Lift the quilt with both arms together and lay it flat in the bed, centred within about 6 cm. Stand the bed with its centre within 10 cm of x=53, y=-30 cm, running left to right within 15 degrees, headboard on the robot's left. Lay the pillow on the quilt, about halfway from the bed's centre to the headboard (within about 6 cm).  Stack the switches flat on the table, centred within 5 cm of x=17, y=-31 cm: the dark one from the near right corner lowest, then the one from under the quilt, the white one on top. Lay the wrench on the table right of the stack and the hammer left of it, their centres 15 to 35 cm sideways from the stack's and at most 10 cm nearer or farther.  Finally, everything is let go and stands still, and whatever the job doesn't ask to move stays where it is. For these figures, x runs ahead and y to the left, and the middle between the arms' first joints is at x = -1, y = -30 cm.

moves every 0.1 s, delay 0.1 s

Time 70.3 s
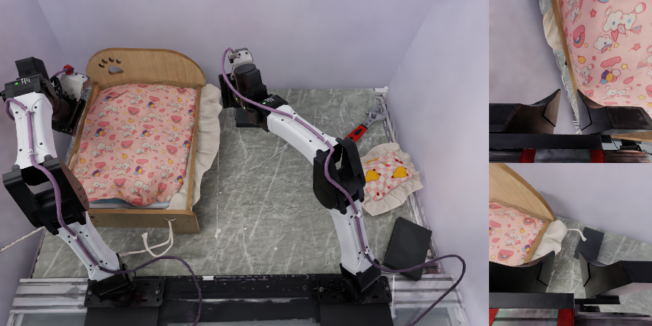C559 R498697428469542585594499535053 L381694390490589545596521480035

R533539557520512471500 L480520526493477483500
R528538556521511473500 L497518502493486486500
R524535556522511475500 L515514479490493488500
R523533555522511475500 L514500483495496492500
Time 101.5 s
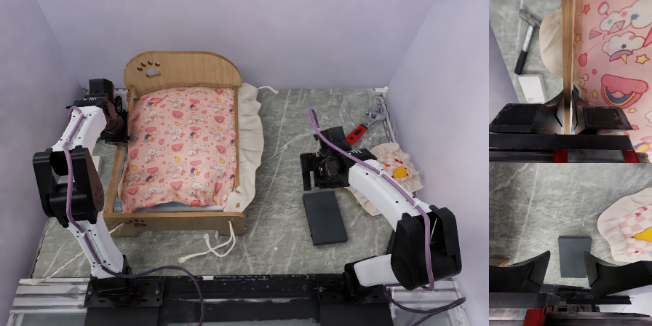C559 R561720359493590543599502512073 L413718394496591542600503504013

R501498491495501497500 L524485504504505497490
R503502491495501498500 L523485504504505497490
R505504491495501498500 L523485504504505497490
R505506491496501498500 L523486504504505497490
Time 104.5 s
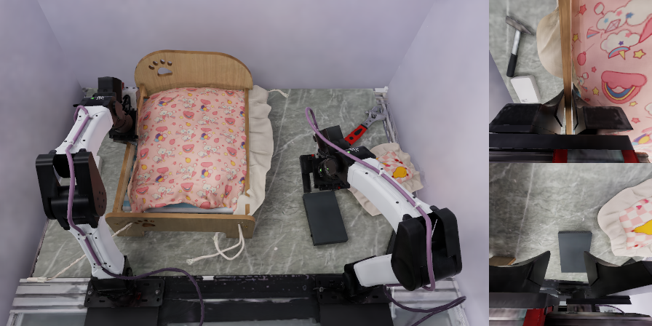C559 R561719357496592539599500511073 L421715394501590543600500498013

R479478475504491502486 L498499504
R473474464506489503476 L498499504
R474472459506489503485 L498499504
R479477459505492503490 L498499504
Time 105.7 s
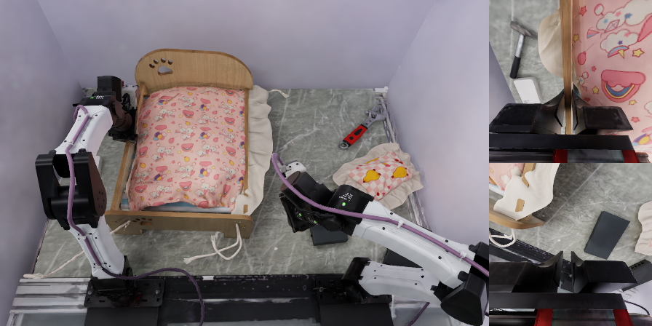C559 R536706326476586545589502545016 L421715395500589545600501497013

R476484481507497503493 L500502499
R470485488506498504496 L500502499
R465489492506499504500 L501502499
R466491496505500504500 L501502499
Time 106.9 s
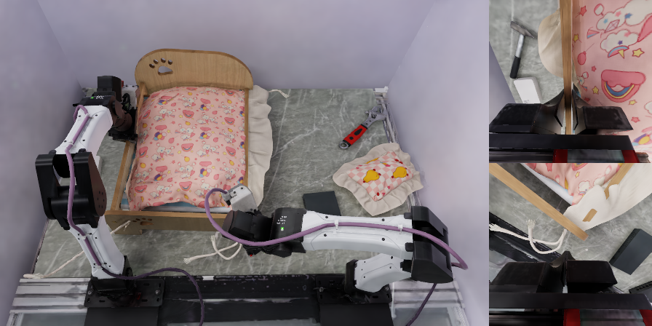C559 R506713317470583547582497557000 L421715395500589545600501497013

R445496510506494507500
R456492509505495507500
R462490509505496507500
R466490508505496507500
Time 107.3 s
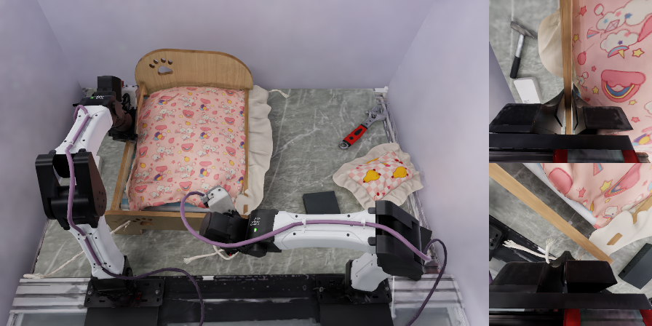C559 R494717319467582547580498560000 L421715395500589545600501497013

R467491507505496506500
R470492506504497505500
R474490506504497504500
R476488506504497505500
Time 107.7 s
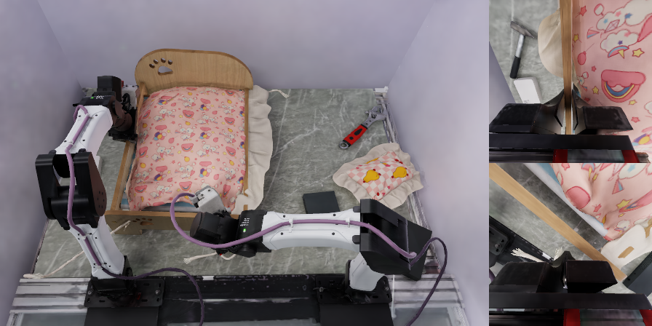C559 R488719319464581547578498562000 L421715395500589545600501497013

R478488506504497505500
R479489505504498504500
R480489505503498504500
R480489505503498504500
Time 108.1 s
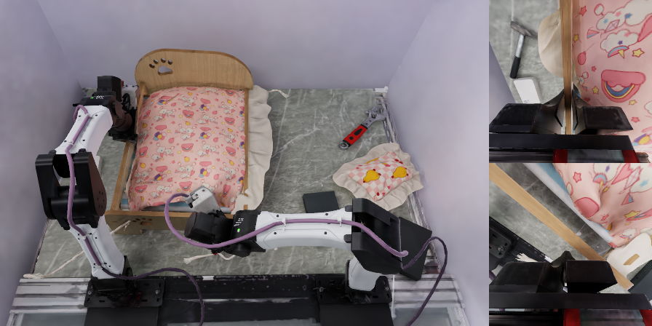C559 R484720320463580547577498563000 L421715395500589545600501497013

R484488505503498504500
R486487504503498504500
R487487504503498504500
R488487504503499504500
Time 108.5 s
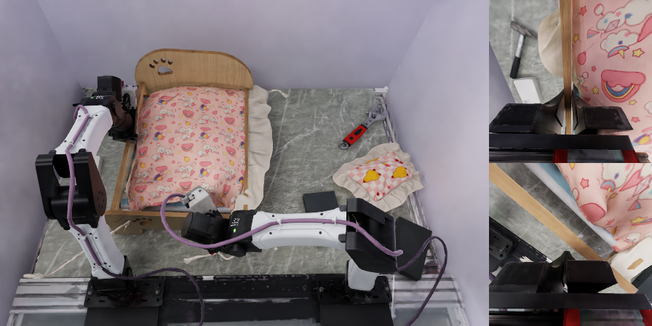C559 R483720320463580548577498564000 L421715395500589545600501497013

R488487504503499504500
R489487504503499504500
R490488503503499503500
R494492502502499502500
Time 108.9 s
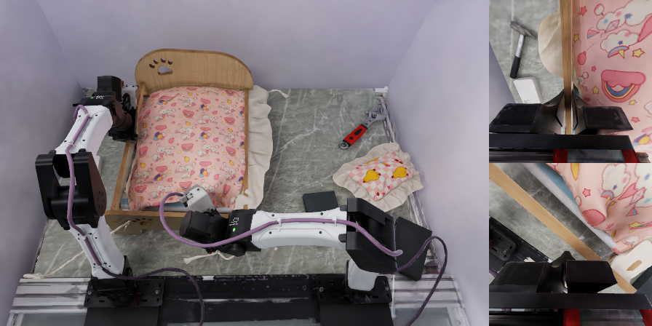C559 R481718321461578548577499564000 L421715395500589545600501498013

R498497501
hold
hold
hold
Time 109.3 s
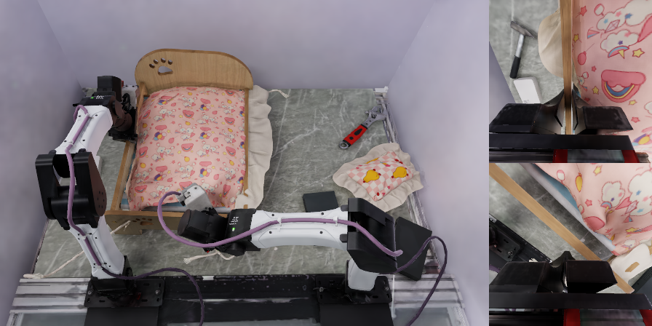C559 R479717321459577549576499565000 L421715395500589545600501498013

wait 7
R500501515
R499501530501500500500
R497501533
R500501529 L501501496499498500490
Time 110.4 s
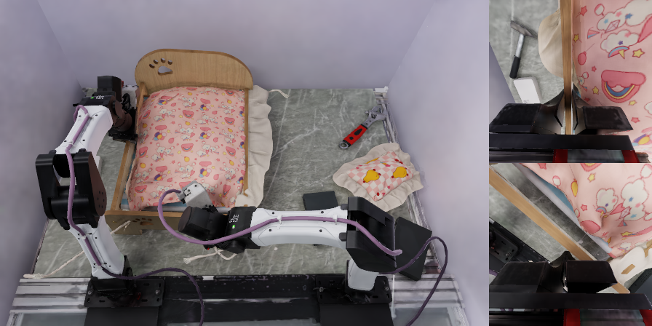C559 R479717324459577549576498565000 L420715395500589545600501498013

R504500525 L504501491499498499490
R513500522500502500500 L508500483498497499490
R522500519499502500500 L511500475496496498490
R532499518499502499500 L515498466495494498490
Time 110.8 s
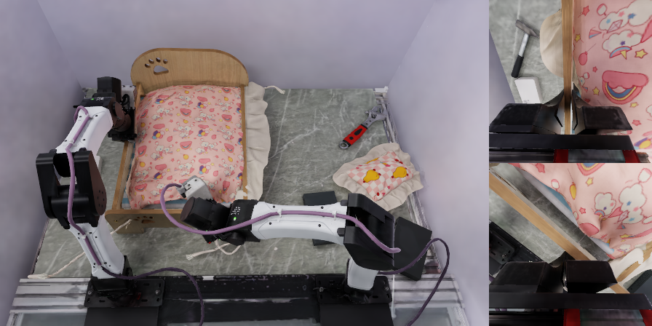C559 R480718327458578547574499567000 L419717396497589546600502504013

R540496517498502499500 L516493458494492498490
R546494520 L518491452493489499490
R549494523498501499500 L520491450492488499490
R550495525 L523492451491487499490
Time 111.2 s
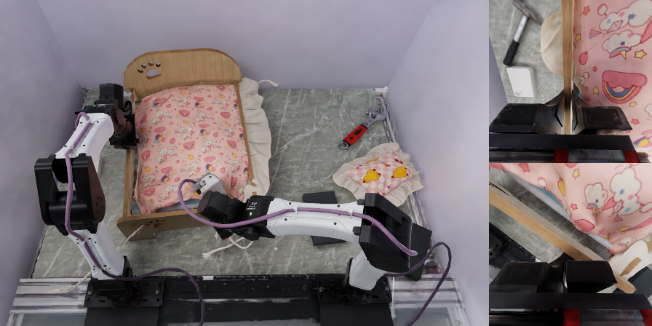C559 R490718329460580545574499567000 L420717390493589544599500516012

R547495525 L525493450490487498490
R545496525501499500500 L526493449489487497490
R542496524 L527494448488487497490
R538496524501496501500 L527495448488487496490
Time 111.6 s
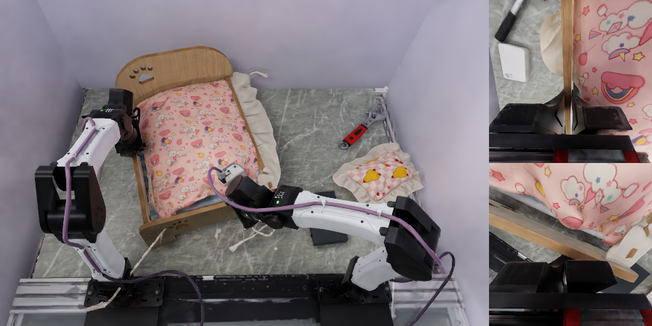C559 R505718336462581545575499566000 L425716383486591540595501532013

R535496525501496502500 L527495447488486496490
R531496526501495503500 L528496447488485496490
R529496527501494503500 L528496447487485495490
R525495528501493504500 L528496448487485495490
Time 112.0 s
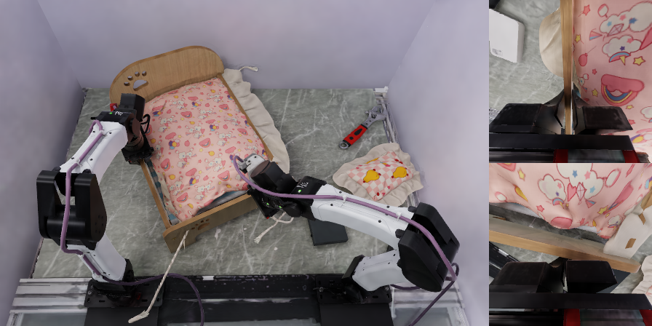C559 R519718343464582545576498565000 L430716377482592534589500547013

R521494528501493504500 L528497448487484494490
R518494528501492505500 L528497449488484494490
R516493529502492505500 L528497449487484494490
R513493531502491506500 L528496450487483494490
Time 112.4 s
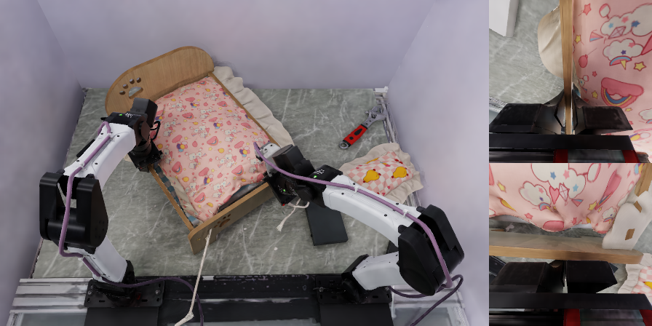C559 R529718352465582544576497565000 L437716371481594527580499560013

R510493533502491505500 L528496451488482494490
R506492536502491506500 L528495452488481494490
R504490539502491506500 L528495453488481493490
R501489542503491507500 L530494456488481492490
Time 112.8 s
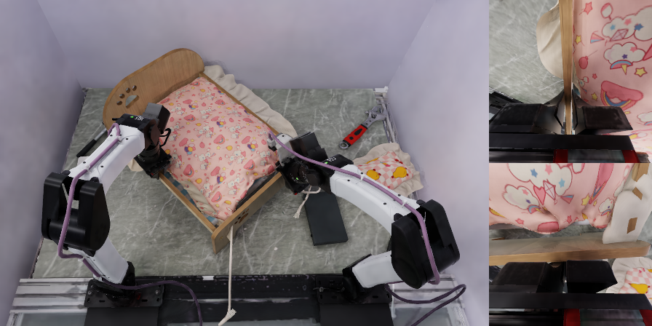C559 R538720361465583543575497566000 L444716365480596521569499572013

R500488544503490508500 L532494458488481492490
R498489546503490509500 L533493464488482491490
R496489548504491509500 L534493469488483490490
R492489538504491509500 L529493473489487491490
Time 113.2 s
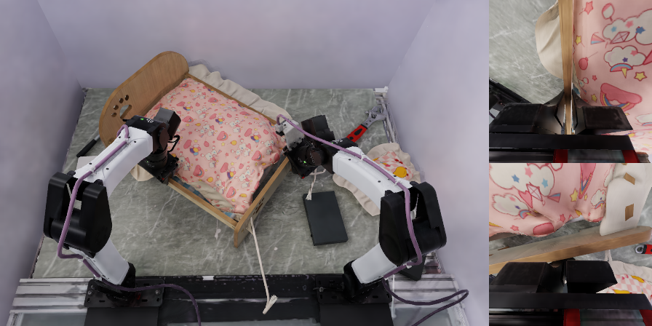C559 R543719374464583542573498568000 L450716361480597515555498584013

R490489538505491510500 L530494479489488491490
R490490540505491511500 L532495484489489491490
R490490539505492511500 L531495487489490491490
R489490543505492511500 L533496490489489491490
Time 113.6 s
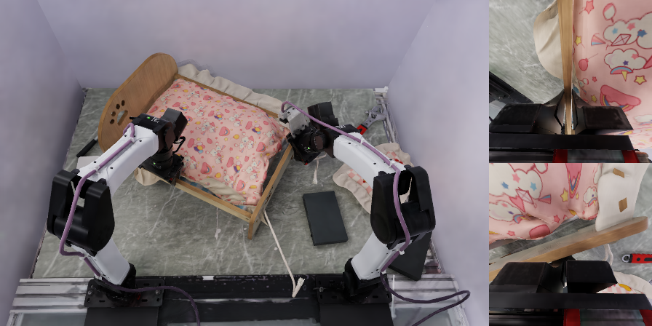C559 R546719385461581543572498570000 L455716360483598511544497590013

R488490544506492511500 L533495491490488491490
R487489542505492511500 L532495491490489491490
R486490543505492512500 L534495492491489490490
R485490543505491512500 L535495493491489490490
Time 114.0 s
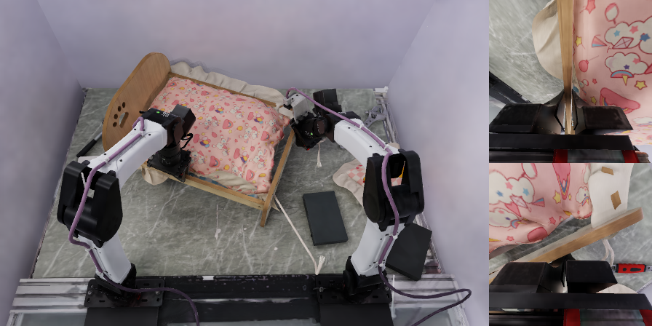C559 R548719398458579546572497570000 L461716364486599508533497594013

R486490542505492512500 L534495493491490491490
R484491542505491512500 L535495496491490490490
R484492542504491511500 L535495497491490490490
R483491543504491511500 L536496499491490490490
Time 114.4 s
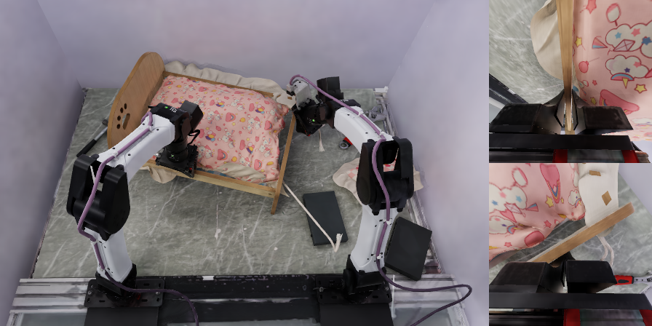C559 R549719413455575549571497570000 L467716367489599506523496597013

R482492543505491513500 L537498502491490490490
R482494539505491515500 L538498503492491490490
R482495534505491516500 L536499503492492490490
R483494530505491516500 L535500503493493490490
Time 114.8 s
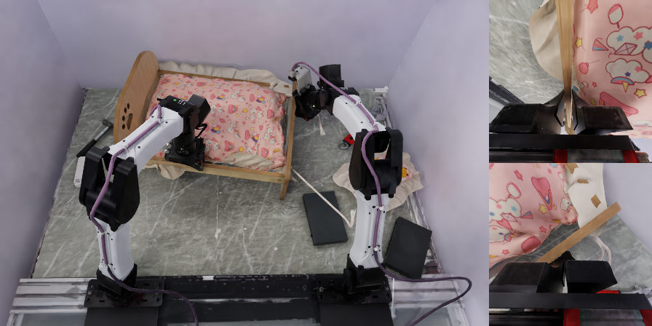C559 R549719428450569553570496571000 L473716373493600504513497599013

R482492525505491515500 L532501502493495491490
R482490521505492514500 L529502501493496492490
R482489517504492513500 L527502500494497493490
R482489513504493512500 L524503498494498493490
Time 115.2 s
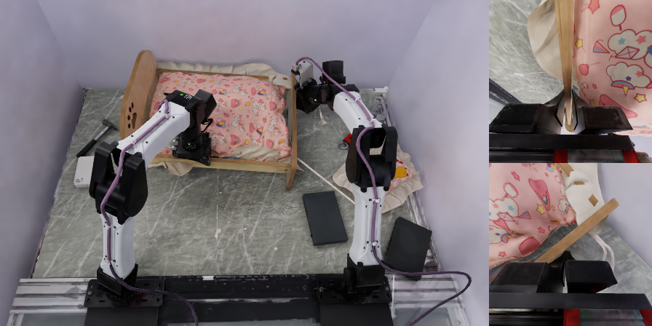C559 R550720437445563555569497572000 L478716377496600503506498600013

R483490507502493511500 L521503495495499494490
R484490505502493510500 L521503495495500494490
R484490505502493510500 L521504496495500494490
R485490507502493510500 L522505498495500494490
